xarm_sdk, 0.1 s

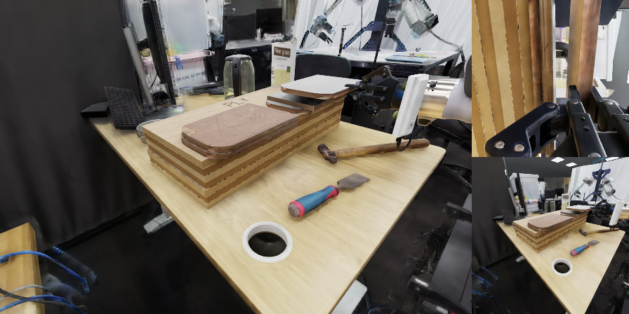R 491 -135 185, 99 12 -4, 4 -3 100, 15. Camera 164 513 357, 70 -51 -50, -61 -79 -4
arm.set_servo_cartesian([491.0, -135.4, 184.6, 92.3, -2.1, 96.9])
arm.set_gripper_position(144)

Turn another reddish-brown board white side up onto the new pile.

arm.set_servo_cartesian([513.9, -148.3, 180.2, 90.1, -0.1, 95.9])
arm.set_gripper_position(0)
